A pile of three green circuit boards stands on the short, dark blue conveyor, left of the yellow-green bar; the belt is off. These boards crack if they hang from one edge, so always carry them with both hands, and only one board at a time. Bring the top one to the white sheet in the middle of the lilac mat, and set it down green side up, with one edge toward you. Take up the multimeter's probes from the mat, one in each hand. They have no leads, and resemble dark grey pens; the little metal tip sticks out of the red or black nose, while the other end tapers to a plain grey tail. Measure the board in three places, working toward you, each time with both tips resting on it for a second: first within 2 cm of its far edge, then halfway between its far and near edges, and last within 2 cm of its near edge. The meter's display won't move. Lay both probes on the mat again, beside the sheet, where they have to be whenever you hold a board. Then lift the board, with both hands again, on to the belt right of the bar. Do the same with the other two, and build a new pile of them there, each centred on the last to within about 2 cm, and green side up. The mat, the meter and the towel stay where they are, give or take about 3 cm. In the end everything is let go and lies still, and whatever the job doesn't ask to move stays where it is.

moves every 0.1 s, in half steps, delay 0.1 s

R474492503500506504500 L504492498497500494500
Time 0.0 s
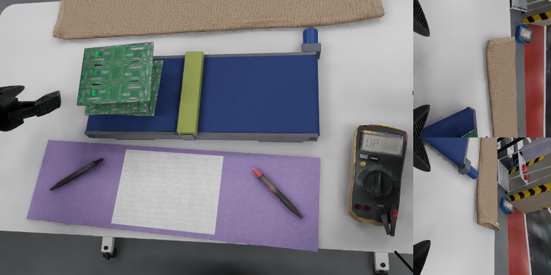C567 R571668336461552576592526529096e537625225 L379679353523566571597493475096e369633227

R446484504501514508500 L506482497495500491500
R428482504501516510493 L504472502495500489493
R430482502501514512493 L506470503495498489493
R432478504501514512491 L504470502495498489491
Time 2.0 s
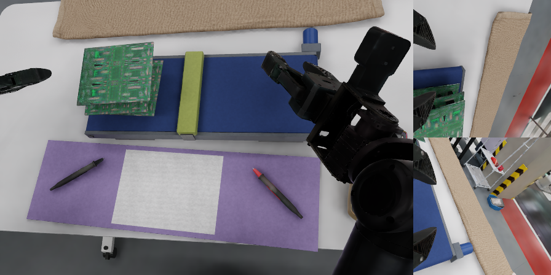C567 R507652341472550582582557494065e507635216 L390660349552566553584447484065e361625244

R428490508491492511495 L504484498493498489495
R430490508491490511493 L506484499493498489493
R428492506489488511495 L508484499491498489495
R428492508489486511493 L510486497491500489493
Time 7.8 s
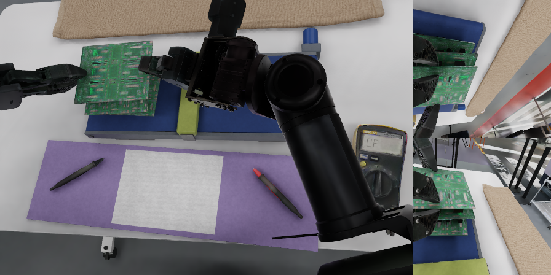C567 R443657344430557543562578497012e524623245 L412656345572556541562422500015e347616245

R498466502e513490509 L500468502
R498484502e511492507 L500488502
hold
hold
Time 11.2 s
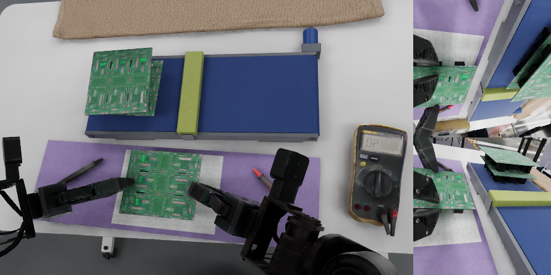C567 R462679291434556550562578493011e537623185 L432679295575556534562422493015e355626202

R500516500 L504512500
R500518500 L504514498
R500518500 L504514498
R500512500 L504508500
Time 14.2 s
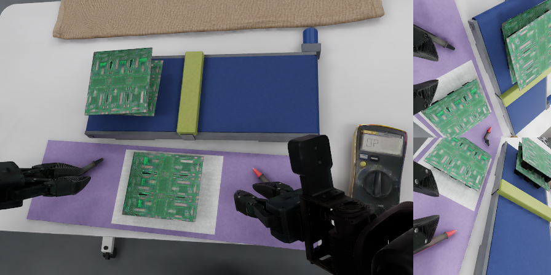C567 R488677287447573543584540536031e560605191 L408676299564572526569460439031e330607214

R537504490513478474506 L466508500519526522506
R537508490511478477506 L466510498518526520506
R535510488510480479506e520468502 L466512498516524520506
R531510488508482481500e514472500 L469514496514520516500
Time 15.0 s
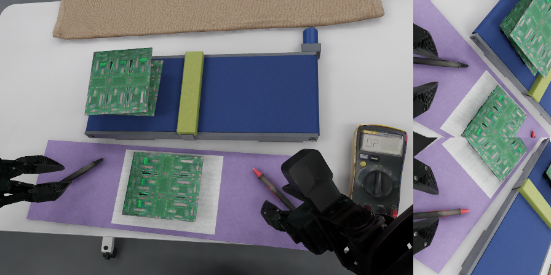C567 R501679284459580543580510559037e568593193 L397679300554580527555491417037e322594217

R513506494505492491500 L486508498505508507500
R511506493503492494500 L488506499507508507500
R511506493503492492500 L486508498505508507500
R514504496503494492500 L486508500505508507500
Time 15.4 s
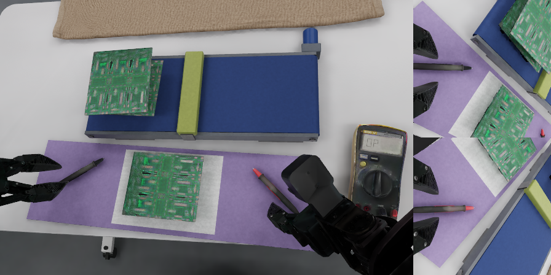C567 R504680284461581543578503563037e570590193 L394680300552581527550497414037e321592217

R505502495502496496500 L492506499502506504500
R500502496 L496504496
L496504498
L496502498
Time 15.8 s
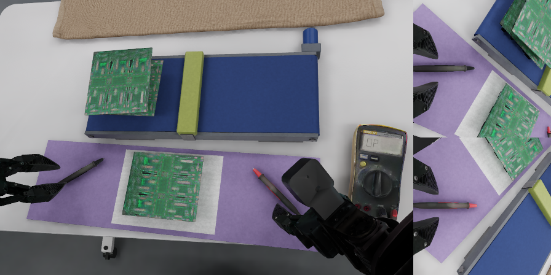C567 R505681284463582544576500565037e570589194 L393681300551582527547499412037e320590218

L498502500
hold
hold
hold
hold
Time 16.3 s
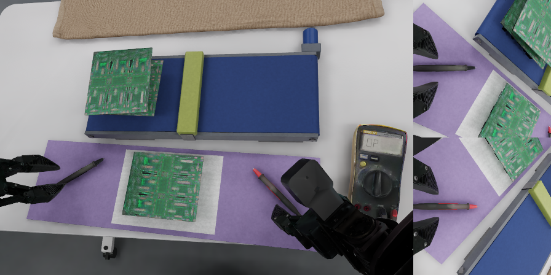C567 R505681283463582543576500565037e570589194 L393681300551582527547499412037e320590218

R498502504 L500504504
R495506509 L505508505
R497508506 L506508503
R495508507500502500495 L506508503500498500495
R495510509500502500495 L507508505500498500495
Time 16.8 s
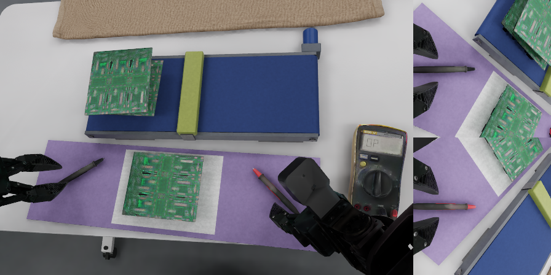C567 R504682284463582543576500565037e570591194 L393682301550582527547500412037e321592219

R497508508 L507506505
R497508508500502500495 L507506505500500500494
R495510509 L507508505500500500495
R495508509 L506506503
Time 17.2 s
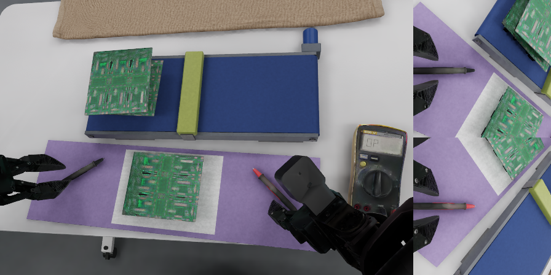C567 R503684286463582544576500565032e569593195 L394684302550582527548500412031e322594219

R497508508500500500495 L508508503
R495510507 L511508505
R495508507 L510506503
R495508507500502502495 L508506503500500500494
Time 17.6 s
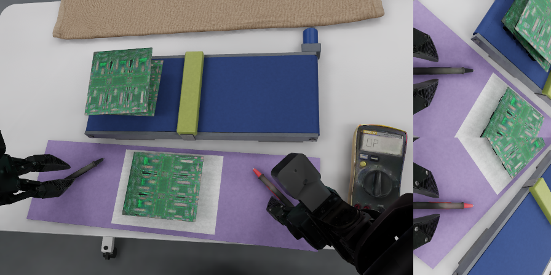C567 R502685287463582544576500565027e568596196 L396685303550582527548500412029e323596220

R495510509 L510510503500500500494
R495508507 L510508503500500498495
R496506502 L506504501
R500506502 L502504502
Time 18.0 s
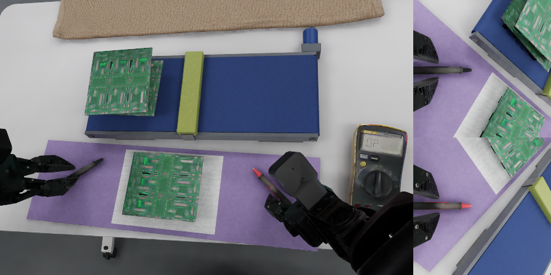C567 R501687288463582544577500564023e566598197 L397687303550582527548500412024e324598220

R500506500 L502504500
R500506500 L502504500
R500506500 L502504500
R500506500 L502504500
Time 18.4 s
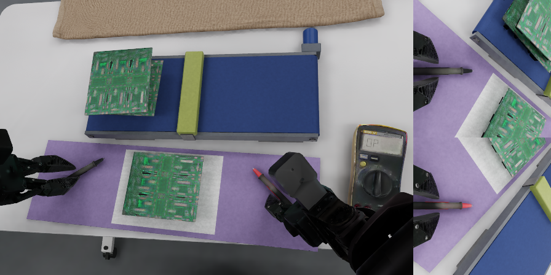C567 R501688288463582544577500564023e566598197 L397688303550582528548500412023e325599220

R498506502 L504504500
R498506502 L504504500
R500506500 L504504500
R500500500 L500500500
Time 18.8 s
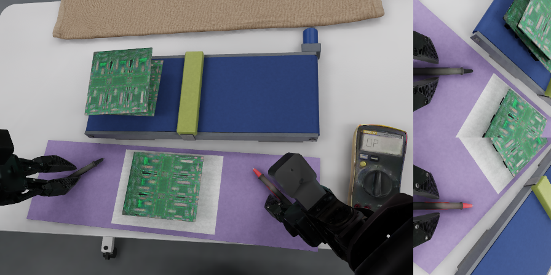C567 R501688288463582544577500564023e566599197 L397688304550582528548500412023e325599220

hold
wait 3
R500498500 L500498500
hold
hold
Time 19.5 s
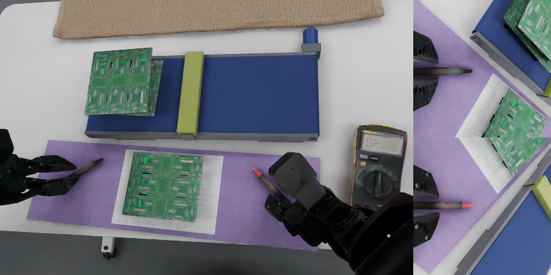C567 R501688289463582544577500564023e566599197 L397688304551582528548500412023e325599220

R500502498500500500477 L500498498500500500477
R500502498500500500477 L500498500500500500477
R500500500500500500484 L502500500500500500484
R500500500500500500489 L502500500500500500489
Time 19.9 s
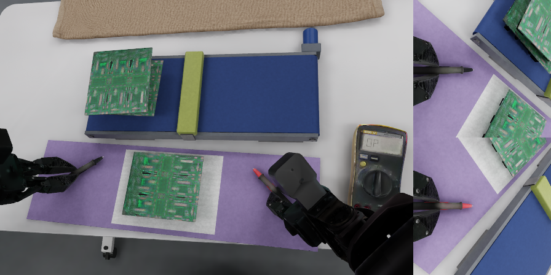C567 R501688288463582544577500564012e566599197 L396688304550582528548500412012e325599220

R500500500500500500489 L502500500500500500489
R500500500500500500488 L502500500500500500489
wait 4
R498462500491508505504 L502464498490490497504
R496426500481516510500 L504426498479480494500
R488422518483520512500 L512422513479476496500
R480440522483522512500 L518440518481476496500
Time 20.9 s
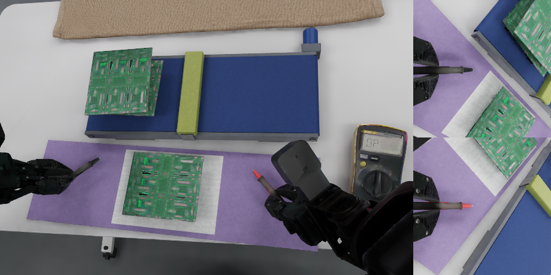C567 R500681286462585538581511557012e565601198 L398681301550584522556488418012e326600222

R466464520481520512500 L533462510479476492500
R463476527481520512500 L536476512479474492500
R456482523482522514500 L539482509477474493500
R456484523482522516500e471528548 L539482509477474493500
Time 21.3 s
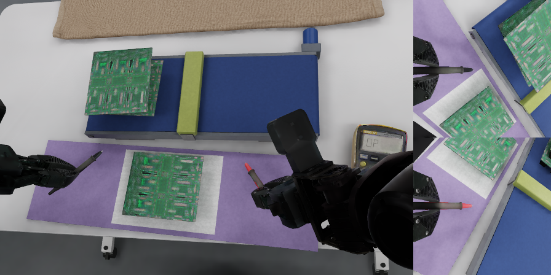C567 R494675287461587530587525542012e557612205 L404676300549586515569472433012e334610228

R458486519480522516500e501498546 L540482511479472492500e532518549
R469494510477520511500 L529486511477472493500
R463494508477520511500 L529492505473470493500
R459494509477520513500e500494534 L532492502471472493500
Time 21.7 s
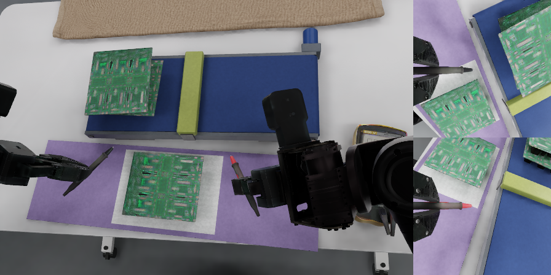C567 R486673290456587523589539523012e553616213 L412673300551585510578459452012e341615235

R459492509477520513500e500496530 L536494500471472493500e473466527
R464494506477520511500 L528500499473474497500e464458522
R461494509477520513500 L523502491474476499500
R457492507477520513500 L531498492473476495500
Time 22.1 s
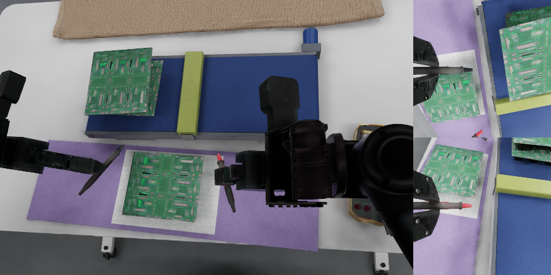C567 R478671291451586515587549501012e552616218 L421670299555584504582448477012e340613240

R459492507477520513500 L530498497473474495500
R459490507477520513500 L532496496473474495500
R459492507477520513500 L536494494473476495500
R457490507477520513500 L536494494475476495500
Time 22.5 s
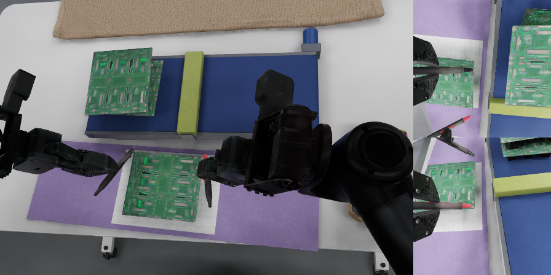C567 R469670292446583509581555480012e548619221 L428669298558582498582442503012e341613241

R474494505487512508500e499498510 L520498498486484498500
R476494505489510507500e503494512 L517498494488486497500
R480494504487512508500 L522496495483484496500
R476494505487512508500 L523496493483486496500
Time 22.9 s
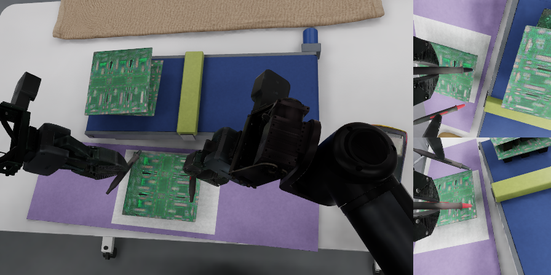C567 R464669293441580505574557465012e546620222 L433668297560580495579442521012e343615240

R484498504493506505500 L512500497492492499500
R486498500493504505500 L510500499494492499500
R486498502493506505500e507494507 L510498499490490497500
R484496504493508505500e509492509 L512498497490490497500
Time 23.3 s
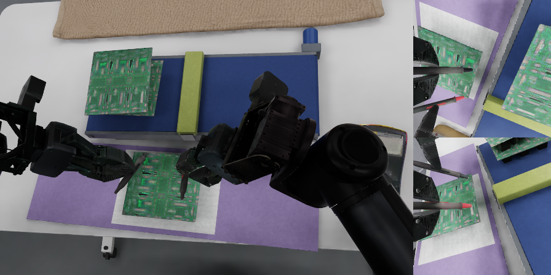C567 R460668293438578503570557457012e544621223 L436668296562578493576442530012e345617239

R488496503492508503500 L510498499492490499500e496496500
R484494504493506505500 L512496499490490497500e494496501
R486494502495504505500 L506498499492494499500
R494498503
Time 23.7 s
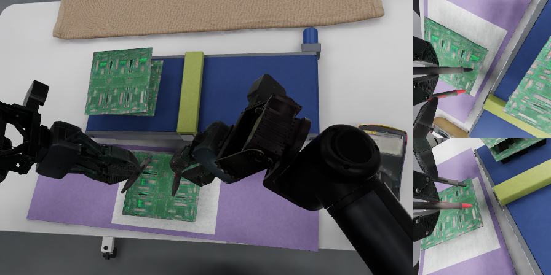C567 R457668294436576502566557451012e545621224 L439667296564576492572443539012e345617238

Re507494505
Re507494505 L498500504
L498500504
hold
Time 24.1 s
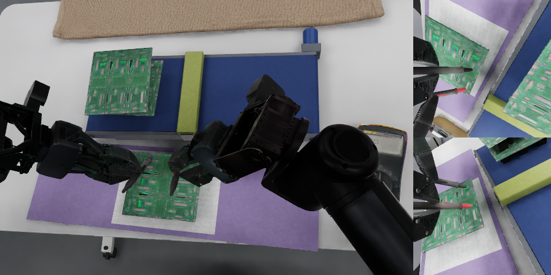C567 R457668294435576502565557450012e545620224 L439667296564576492572444540012e345617238

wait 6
R498506498 L498504502
R496512498 L498508502
R496516498498502498500 L498510502502498500500
R495516495492502499500 L500510498494498501500
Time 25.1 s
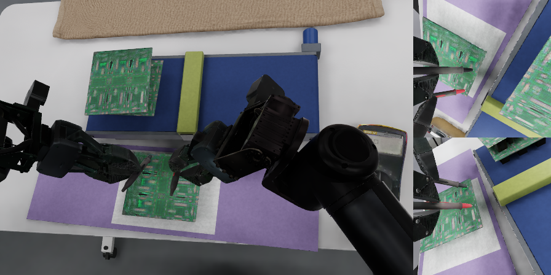C567 R457668294435576502565557449012e545620224 L439668297564577492572444540012e345617239

R497516490486500500500 L499514490484500502500
R499510494488500499500e504492518 L499510494488500501500
Re508490513 Le495492511
R502504500 Le493492507
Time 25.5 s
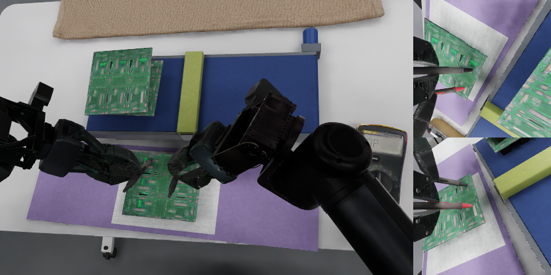C567 R456670293435576497565553445012e544620226 L439669296564576488572447544012e346618240

hold
hold
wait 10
R501490488504500500500 L499490488504500500500
R497480476 L497480476506500499500
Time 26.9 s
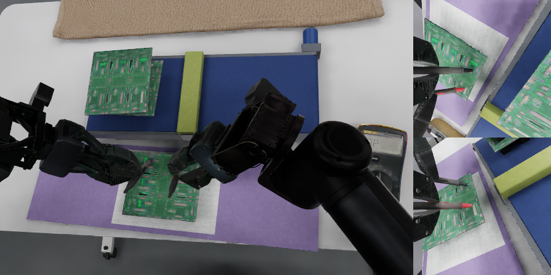C567 R456670293436577498565553445012e545620226 L439670295563576488572447544012e345617240

R493480459 L497480460
R491486455 L499486456
R493492459 L499492460
R494496466e518490480 L500496468
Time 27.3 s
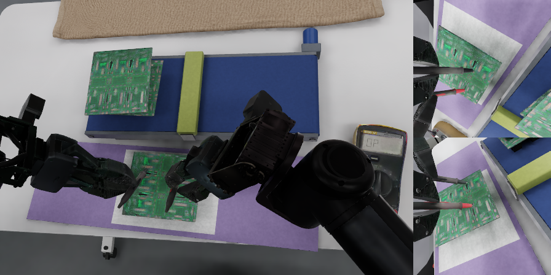C567 R455669286436577498565553446012e548619221 L437667288563577489573446543012e340615234

R493498473e516490484 L499500474
R495500474 L499502478
R493498479 L502500484
R494500485 L503500490
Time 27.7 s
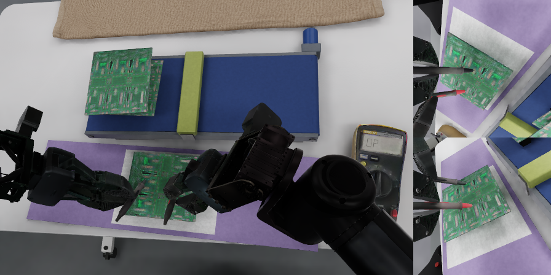C567 R455669281436577499565553446012e550618218 L437668283563577489573446543012e338614231

R495502489 L503500494
R495500493 L504500496
R497498494 L504498498
R498498496 L504496500
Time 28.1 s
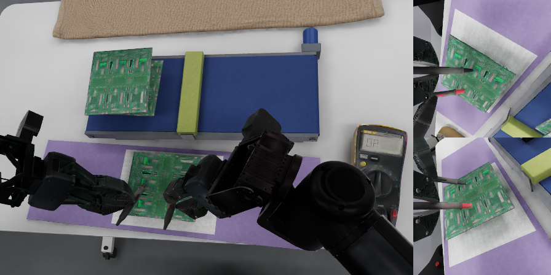C567 R455670280436577499565553446012e550618216 L436669282563577489573447543012e338614230

R498498498 L504496500
R498502498 L504502502
R496508496 L504508500
R496506498 L502508500
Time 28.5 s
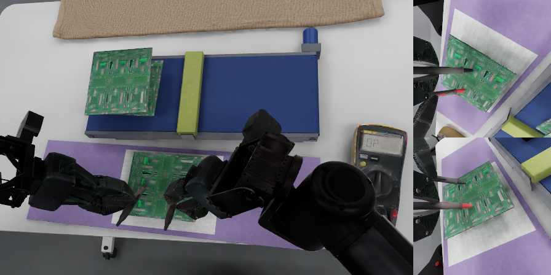C567 R455671280436577498565553446012e550618216 L437670282563577490573446543012e338614230

L502504500
hold
hold
hold
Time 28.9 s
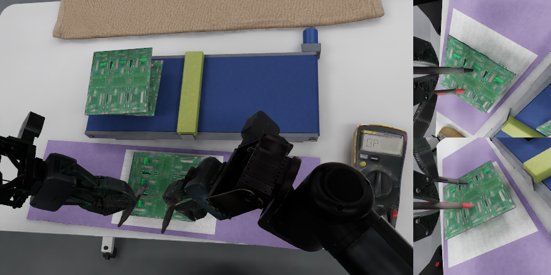C567 R454671279436576498565554446013e550618216 L437670282564576489572446543012e338614229

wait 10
R501488488494500499500 L499488488492500503500
R499474476486500500500 L497474476484500504500
R493474461490498501500 L497476460490502501500
R489482457 L497484458
R491492459 L495492460
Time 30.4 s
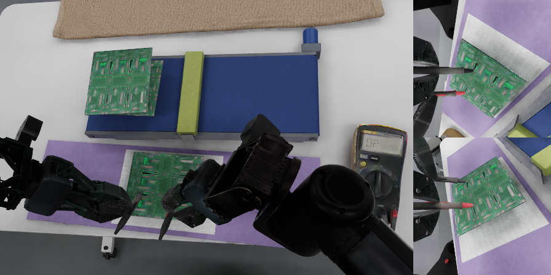C567 R454669275436577494566549443012e551618215 L436668277562577484573450547012e337613229

R492496467 L498496468
R493498473 L499500474
R493498475e513490488 L499500476
R493498479e511490493 L500500482
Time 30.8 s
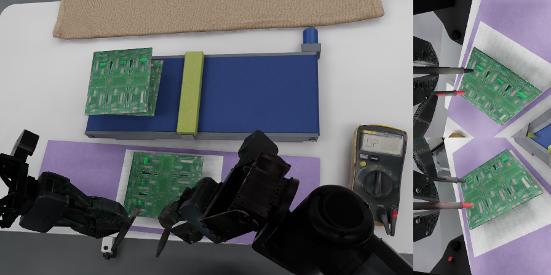C567 R453669269436577494566549443012e552617211 L435668271562577484573450547012e334611225

R496500484 L501500488
R495500489 L501502492
R495500493 L501500494
R495498493 L502498496
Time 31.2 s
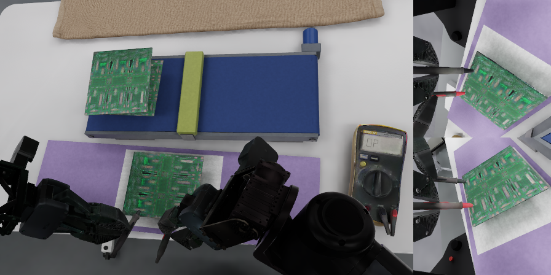C567 R453670267437577494566549443012e553616210 L435669269562577484573450547012e333610223

R497498494
R498498496 L502498500
R498504496 L502504500
R496508496 L502508500
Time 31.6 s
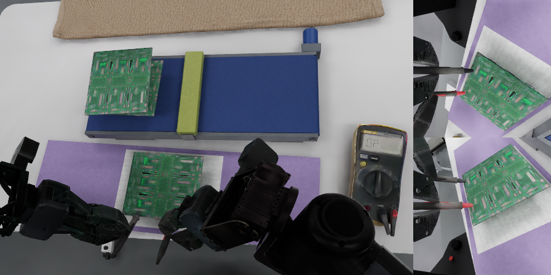C567 R453671267436577494566550443012e553616210 L435670269562577484573450547012e333610223

R496506496 L502506498
L500504500
hold
hold
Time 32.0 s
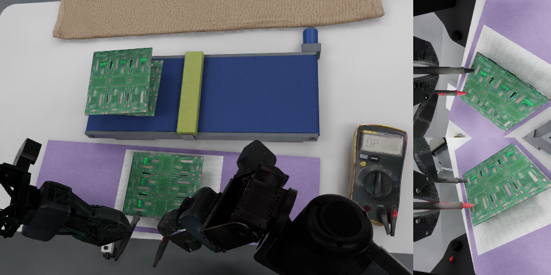C567 R452671266436576493566550443012e553616210 L435670268563576484573450546012e333610223

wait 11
R517482506507496493490 L485484512511506505490
R532464512517490488490 L470466522519512510490
R537472522526486485490 L466474532528516513490
R535490526528484483490 L470494534532520512490
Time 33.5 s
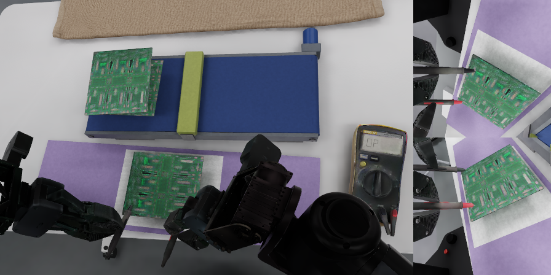C567 R457669267442581496571549449012e555614210 L431668271558581488578450538012e331608224

R535502524528482481490 L469504530532520512490
R533502522528482483490 L469504532532520512490
R533502520528482483490 L469504530530520513490
R535502520528482483490 L471504532530520513490
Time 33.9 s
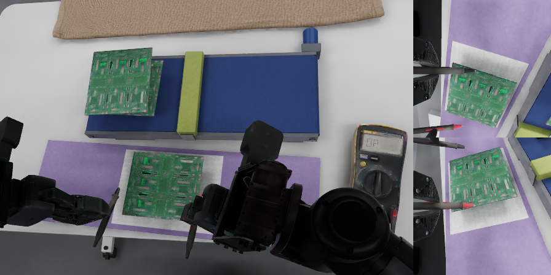C567 R466671273454589507583545468012e559610212 L424671278548588499587453516012e329605226

R533502520528482483490 L471506532532520512490
R533502520526482481490 L471504530532520512490
R531502521526482483490 L471506528530520513490
R531502521528482483490 L471506526530522513490
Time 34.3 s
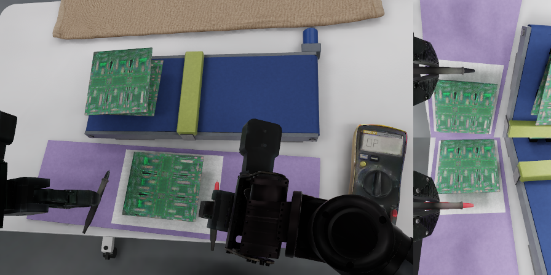C567 R474674277466592520592537486012e561607212 L416673285539591514592461494012e327602227

R532504518526482481490 L471506526530520513490
R530506513524480483490 L471508524528520513490
R530506515526480483490 L472508521528520513490
R534506512526482481490 L473508523528520515490
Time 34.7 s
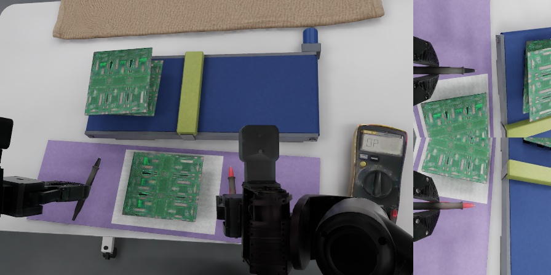C567 R483675283477590536597524504012e564603211 L409676293533590529593475474012e325598226

R525514509524482483490 L476516517528520515490
R521524506522482483490 L481524512528520513490
R505518495511488491490 L494520497513514507490
R495518493507492495490 L503522488506510503490
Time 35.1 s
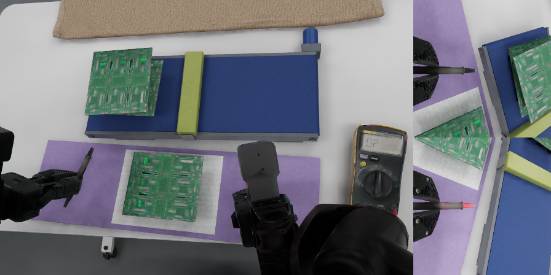C567 R490679287484586549598508517012e566600209 L403679298528585544591491458012e323596223

R496520498509492495490 L502522498511508505490
R493524493505492495490 L505526489508508503490
R491520493506494497490 L507522489506506501490
R489514495506496497490 L503520492504504502490
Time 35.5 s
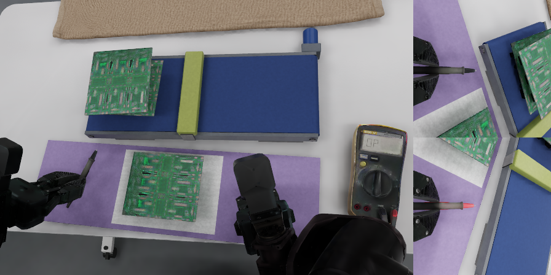C567 R491683287486583554598502522012e565601207 L403683299528583549588498453012e323596221

R489512493502496498490 L505514493502504502490
R489510495 L505514493
R492512499 L507514493
R492512499 L506512497
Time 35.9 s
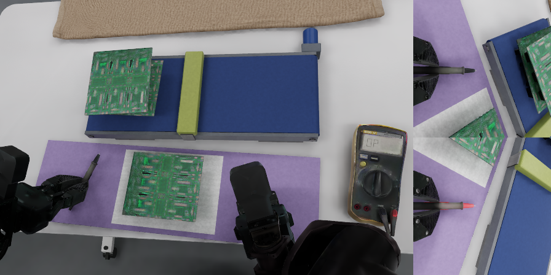C567 R491686287488582555597499524012e564603206 L403687298527582550587501451012e324597220

R490506497500498502522 L506508497500502498523
R490500497500498502522 L505502495500502498523
R490498497500498502519 L504500496500500500519
R490496497500498502508 L504500496498500500508e503506494
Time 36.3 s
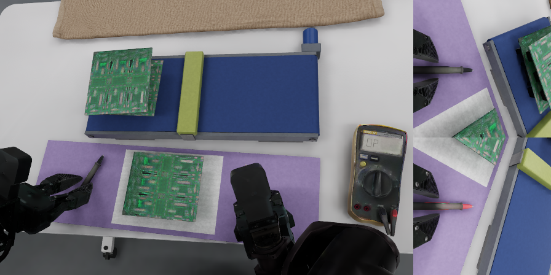C567 R491688287488582556597498524028e564604206 L403688298528582551587501451029e324598220

R489498495 L505498495
R492496497 L506496497
R496498498 L504498498
hold
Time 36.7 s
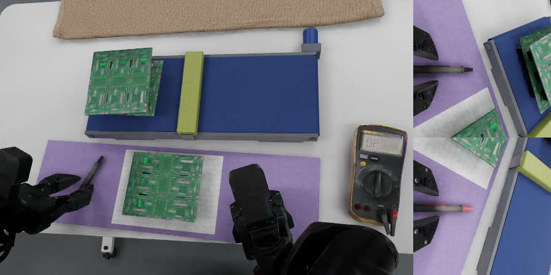C567 R490688286487582556597499524033e564604206 L403688298528582550587501451033e325599220

hold
hold
hold
hold
